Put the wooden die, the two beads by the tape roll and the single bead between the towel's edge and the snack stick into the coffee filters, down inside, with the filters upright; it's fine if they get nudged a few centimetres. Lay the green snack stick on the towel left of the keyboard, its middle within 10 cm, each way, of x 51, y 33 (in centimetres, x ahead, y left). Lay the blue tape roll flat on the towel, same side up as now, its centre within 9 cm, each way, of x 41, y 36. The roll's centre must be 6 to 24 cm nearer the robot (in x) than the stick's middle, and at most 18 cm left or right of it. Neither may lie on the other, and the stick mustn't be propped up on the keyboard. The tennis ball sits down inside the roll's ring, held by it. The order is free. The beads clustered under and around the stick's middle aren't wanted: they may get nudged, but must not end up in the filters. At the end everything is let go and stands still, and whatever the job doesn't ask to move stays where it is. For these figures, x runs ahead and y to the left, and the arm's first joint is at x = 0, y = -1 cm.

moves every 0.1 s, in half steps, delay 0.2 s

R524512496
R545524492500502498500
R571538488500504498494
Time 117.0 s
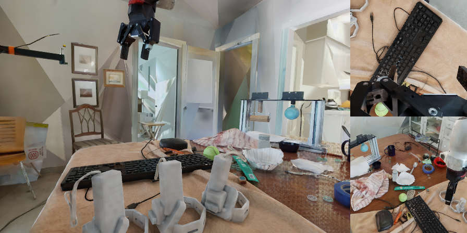C504 R470470376483599501422486561088e401388288

R589546484499504496494
R597548483499504496500
R599546485499504496500
R601544486497504496500
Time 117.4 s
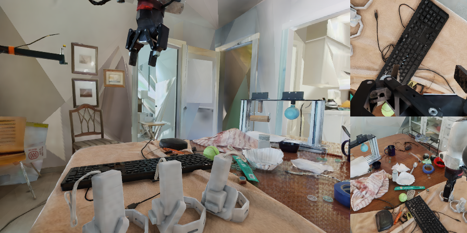C504 R479476374484599502424486564081e405388291

R601540488497504494500
R604540490497506494492
R604542490499506494492
R601542488499506494494
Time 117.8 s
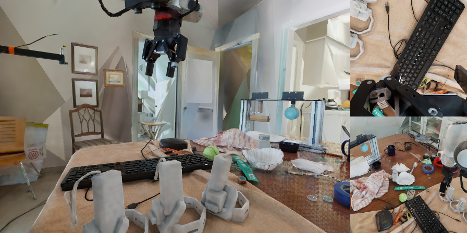C504 R490482371485599502427487567080e411388295

R603542488497504494500
R603542488497504494500
R603542488497506494500
R605542488497506494492
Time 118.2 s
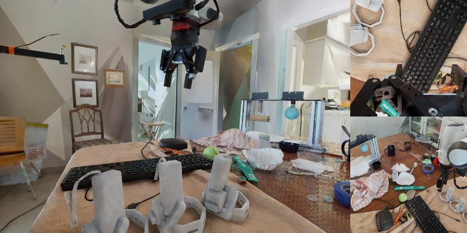C504 R503489369487599503430489570073e418389301

R605542488497506494492
R605542488497506494495
R605542488499506494500
R606544490499506494500
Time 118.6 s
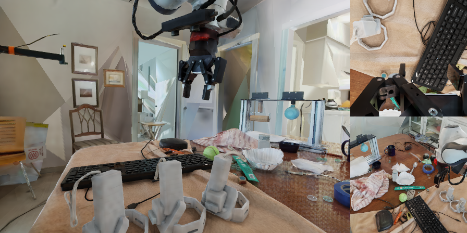C504 R516496367489599502433491574065e426392306

R604544490499506494500
R602544492499506494492
R603544494499508494492
R603542494501508496494
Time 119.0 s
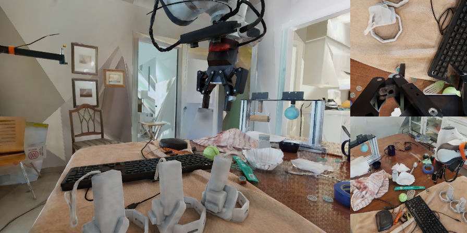C504 R529503364491600501436494577064e435396311

R605544494501508496500
R605544496503508495500
R605544496503508495500
R605544496503508495492
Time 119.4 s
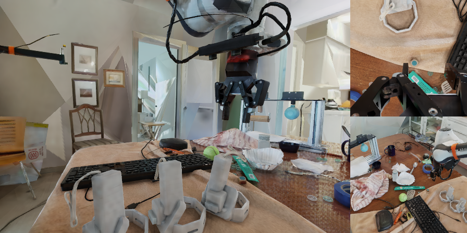C504 R542510361494600500440497580056e443401316

R607544495503506495492
R607544495503506495495
R607546497503506495500
R607548497501506496500
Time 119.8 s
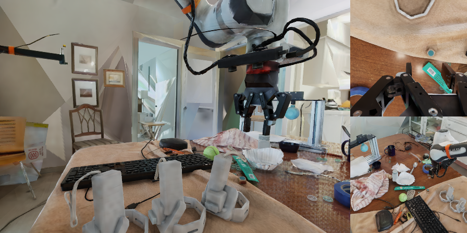C504 R554517359496600500444498583048e452408319

R605550498502506498500
R603552496502506498492
R601554495502506498492
R597554495502506500494
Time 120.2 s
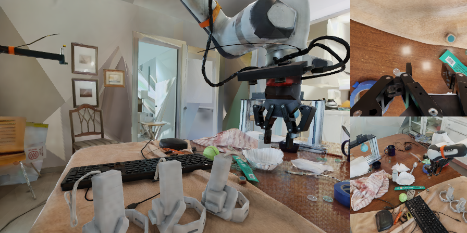C504 R568524357498600499447500585047e461418322

R585554497
R573550499502504502500
R561544501
R544528507
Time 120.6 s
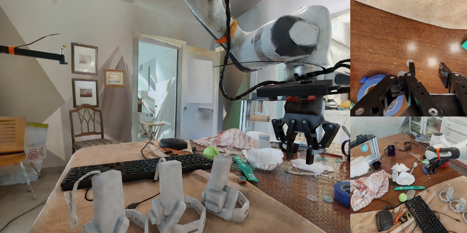C504 R580533355500600499450501587040e469430323

R534524508504500501495
R526518508504500501495
R519518507
R517516505
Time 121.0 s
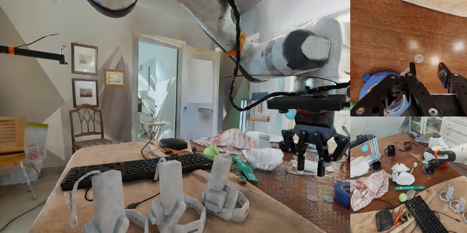C504 R586539354501600498451502587036e474439323

R515514505
R513514506
R513514506
R509508506505500503500
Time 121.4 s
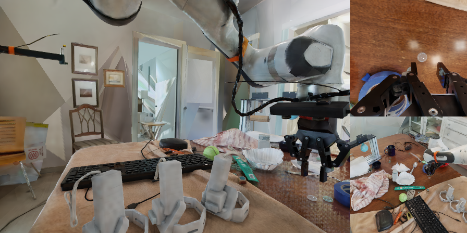C504 R588542354501600498451502587035e476444323

R509506506505500505500
R507502507505500505500
R505500507505500503500
R505498507
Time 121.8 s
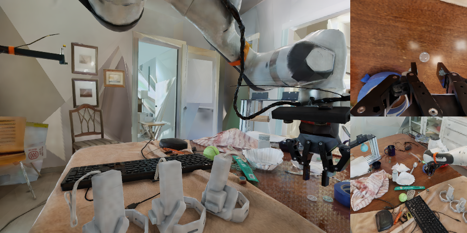C504 R589544354501600498451502587035e476446323

R503496508
R503496508
R501496506
R501496504
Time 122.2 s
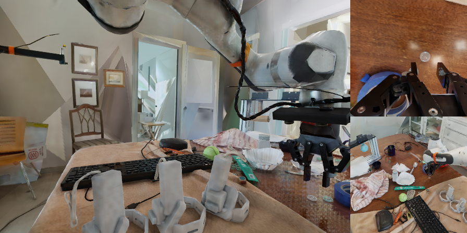C504 R589545354501600498451502587035e477447323

hold
hold
hold
hold
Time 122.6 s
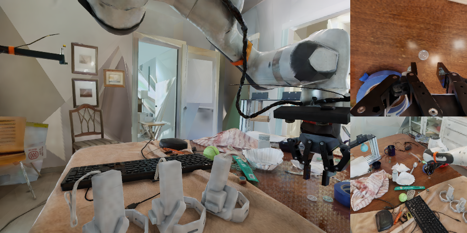C504 R589544354500600500451500587035e477448322

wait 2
R498506500
R498512498
R496514499
R498518498
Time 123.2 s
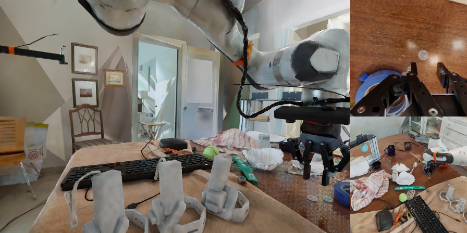C504 R589544355500600500451500587035e477448322

R498520500
R500518500
R502518500
R504520499
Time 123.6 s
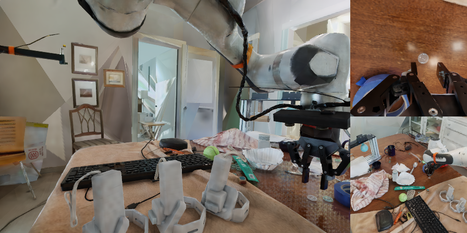C504 R589547354499600500451499587035e478449322

R504516501
R506518501
R508520501
R508516501
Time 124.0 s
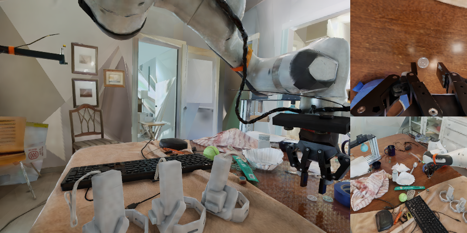C504 R588549354497600500451499587035e478450323

R508518501
R508520501
R509516503
R508516501
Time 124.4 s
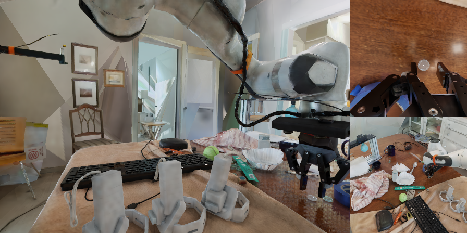C504 R587551354497600499451499587035e478451323

R510516500
R510518500
R510520500
R511520502
